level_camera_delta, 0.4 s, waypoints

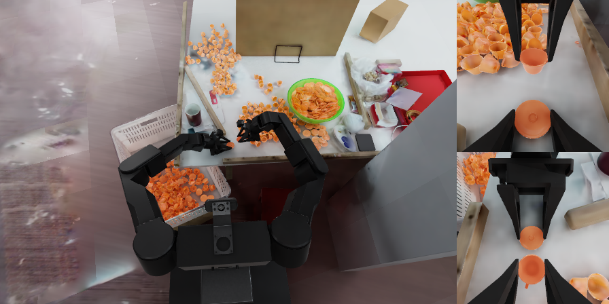R 39 1039 637, -69 71 -10, -15 -1 99, 27. L -16 1084 629, 89 43 15, 17 0 -99, 36. Camera 1371, -1 88 48, 100 2 0

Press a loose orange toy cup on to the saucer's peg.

R470505495500498501473 L500500500500500500464
